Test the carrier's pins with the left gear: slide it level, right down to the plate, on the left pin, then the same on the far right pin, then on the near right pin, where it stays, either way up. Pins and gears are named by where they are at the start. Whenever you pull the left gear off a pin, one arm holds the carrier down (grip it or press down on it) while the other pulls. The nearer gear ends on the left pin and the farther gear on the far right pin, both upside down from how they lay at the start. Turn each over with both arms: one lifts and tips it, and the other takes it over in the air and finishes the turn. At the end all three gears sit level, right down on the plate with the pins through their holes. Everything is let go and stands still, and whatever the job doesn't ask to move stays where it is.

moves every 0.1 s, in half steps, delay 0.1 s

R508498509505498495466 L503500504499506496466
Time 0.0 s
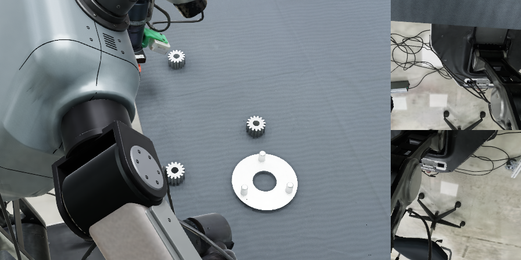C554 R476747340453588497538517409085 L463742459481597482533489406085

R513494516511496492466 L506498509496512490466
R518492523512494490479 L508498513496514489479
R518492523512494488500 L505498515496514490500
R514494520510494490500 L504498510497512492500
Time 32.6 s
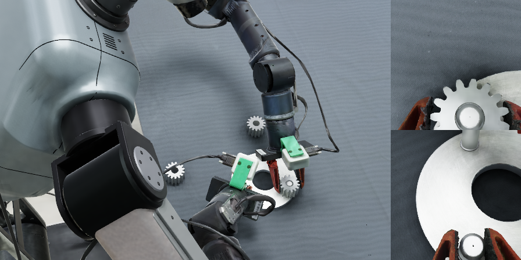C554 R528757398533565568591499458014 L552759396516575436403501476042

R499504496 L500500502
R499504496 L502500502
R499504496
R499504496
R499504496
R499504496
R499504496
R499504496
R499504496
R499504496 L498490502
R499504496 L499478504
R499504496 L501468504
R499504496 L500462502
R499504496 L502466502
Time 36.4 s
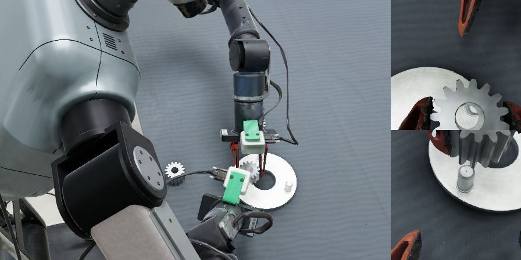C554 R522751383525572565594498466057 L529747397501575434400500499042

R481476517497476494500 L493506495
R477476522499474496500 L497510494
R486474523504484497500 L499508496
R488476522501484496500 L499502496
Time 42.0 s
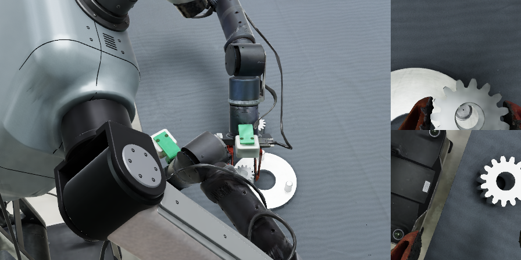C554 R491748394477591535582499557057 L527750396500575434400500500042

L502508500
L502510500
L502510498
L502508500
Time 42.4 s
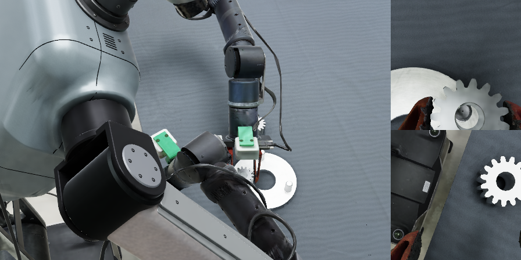C554 R491748394477591535582499557057 L528751396500575434400500499042

L502508500
L502508502
L502510500
L502508500
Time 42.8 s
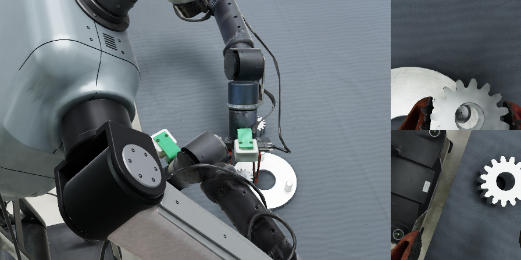C554 R491748394477591535582499557057 L527752396500575434400500500042

L504508499
L504508499
L504508499
L502510500
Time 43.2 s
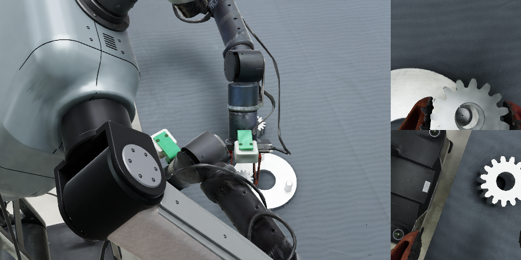C554 R491748394477591535582499557057 L527753395500575433400500500042

L502512502
L500514502
L500512502
L502510502
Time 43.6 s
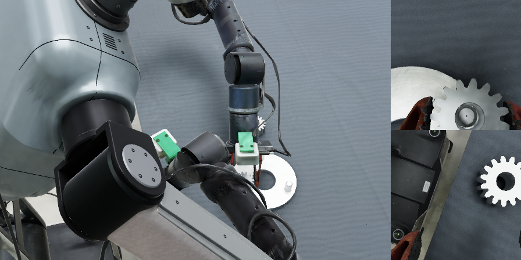C554 R491748394477591535582499557057 L528755395501575434400501499042

L502510502
L502510500
L502510500
L502510500
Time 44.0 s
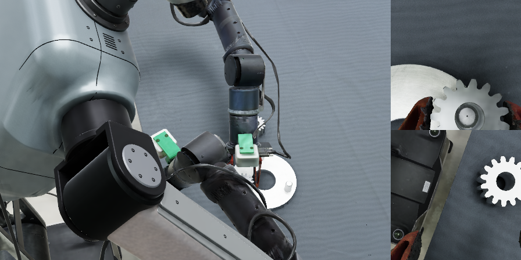C554 R491748394477591535582499557057 L528756395500575434400500500042

L502508500
L502508500
L502510502
L502510502
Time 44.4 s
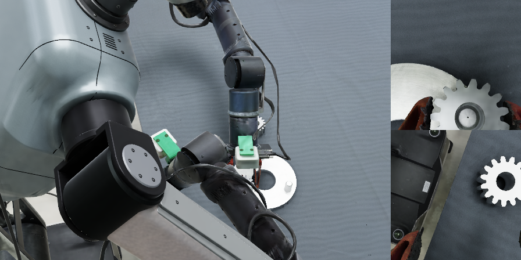C554 R491748394477591535582499557057 L528757395500575434400500500042

L500510502
L502510500
L502508500
L502508502
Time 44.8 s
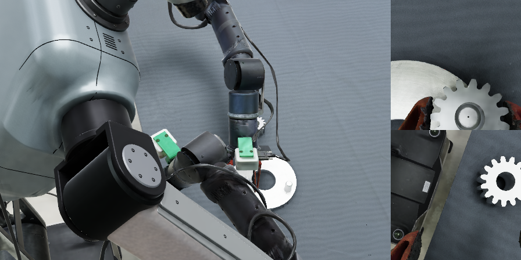C554 R491748394477591535582499557057 L528759395500575434400500499042

L502508502
L500510502
L500510502
L500508502
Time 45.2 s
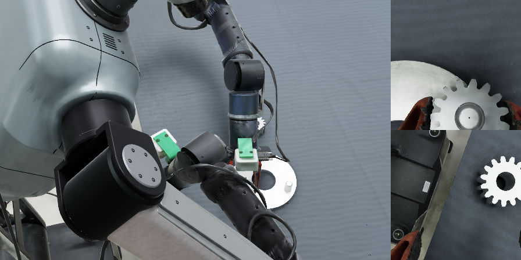C554 R491748394477591535582499557057 L528759395501575433400501500042

L500504502
hold
L500504502
L501504504
L501504504
L500504502
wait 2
L500502502500500502517
L500502502500500502517
L500502502500500500515
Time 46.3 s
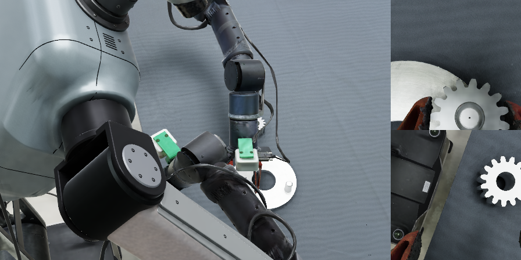C554 R491748394477591535582499557057 L528759395500575434400500500056

hold
hold
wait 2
R499502504 L501488504
R502504510 L500478510
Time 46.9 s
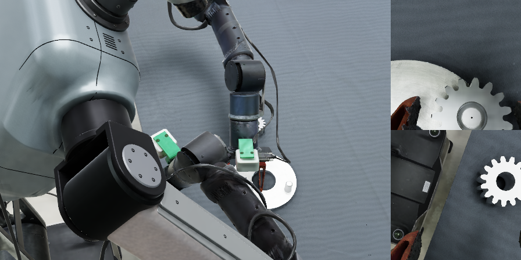C554 R491748394477591535582499557057 L528759395500575433400500500058

R500504512 L500470514
R502504514 L505468517
R502504514 L505468515
R502504514 L505468515
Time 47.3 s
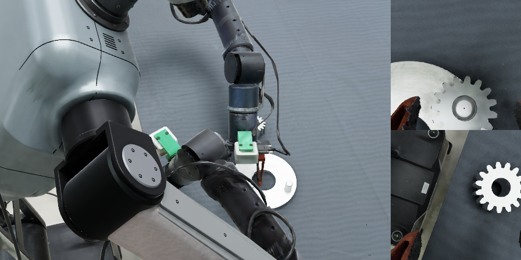C554 R492748396477591535582499557057 L528754396500574433400500500058

R500504512 L504476513
R501506516502498500500 L505480517501502496500
R501510520 L506478521501504494500
R504512522 L508474525503504493500
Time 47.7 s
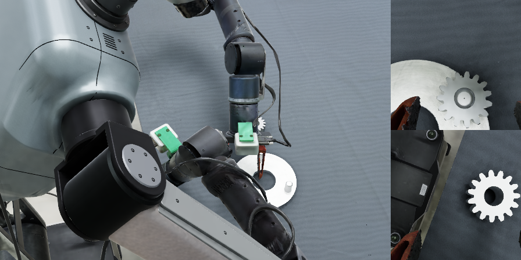C554 R492749399477591535582499558057 L528749399500574433400502502058

R502512524 L510474525503502491500
R501508518 L507482517501502494500
R499510518 L506486521501502492500
R497516521 L508486525500504490500
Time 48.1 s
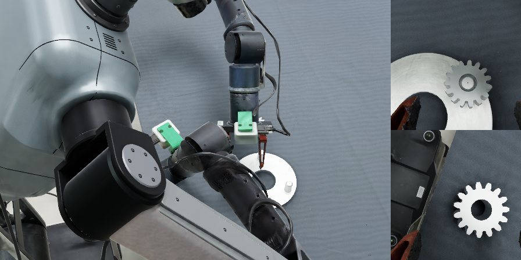C554 R493751403477591535582499558057 L528746402502575434400505504058

R496520525 L509482531502506488500
R493518521498498500500 L511486527502504489500
R492520513 L506486523500504490500
R490526510 L506488521500504488500
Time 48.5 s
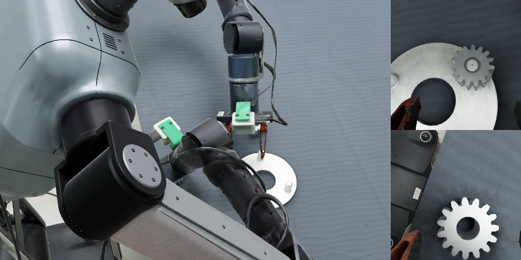C554 R493754407477591535581498558057 L529744407504575434401513508058

R489532508 L506486523502504488500
R489530506 L506488521502504489500
R490522504 L506486523502504488500
R492518503 L504486526501506484500
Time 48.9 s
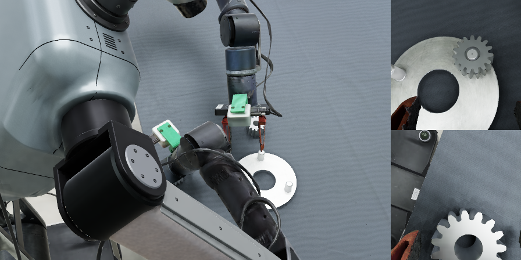C554 R492759408477591534581498558057 L529742411507575435403519511058

R494510503500500502460 L505490519500504490500
R494506501500500502460 L504494511
R496502501500500500460 L505496503
R498504500500500500460 L504496501
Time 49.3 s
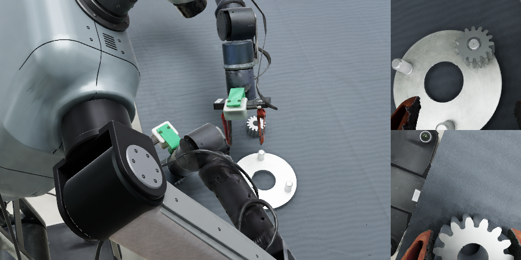C554 R492760408477591535581499558042 L529742413509575435404524513058

R498502500500500500460 L504496501
R498504500500500500460 L504496501
R498492498 L503496504501500496500
R498478498 L501496506
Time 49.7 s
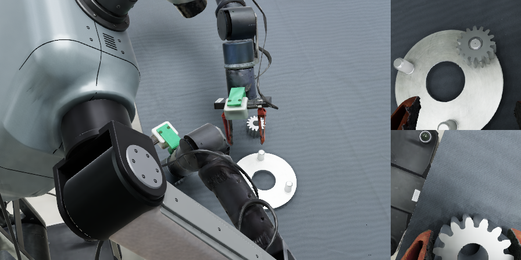C554 R492760408477591535581499558042 L530741413510575435404525513058

R500468500 L499496508501502494500
R501462504 L501496508501502494500
R503462506 L501496508501502494500
R501462504 L501496506501502494500
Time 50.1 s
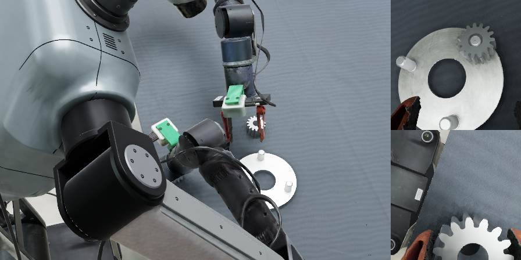C554 R492755407477591534582500557042 L530741414512575435405527514058

R501468504 L501496506
R506470501501502504490 L500494510501504492500
R511470494498506511490 L501490516502506488500
R519470491496508511490 L501490520502506486500
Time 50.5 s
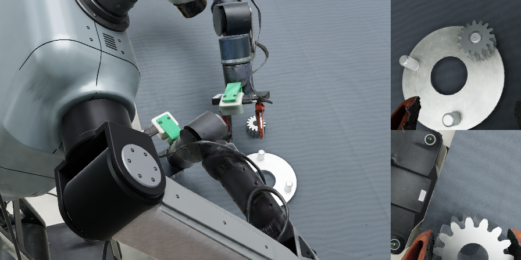C554 R491750407473590534583504556042 L529740416514575435407532517058

R523478490497508507490 L500492514500504490500
R525484490497510509490 L500494514502504489500
R524486486494512515490 L499490516502508486500
R534488484491516518490 L499490520501508484500
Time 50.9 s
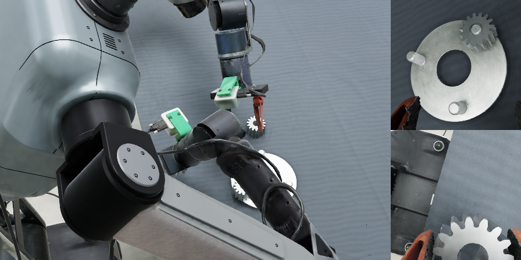C554 R494746404466588532586515549042 L529738419518574435411541522058

R531492489493512509490 L501494516502504488500
R531494489493512509490 L498494514502504488500
R526494487492514515490 L496494513502506486500
R532492486493516517490 L495494517504506485500
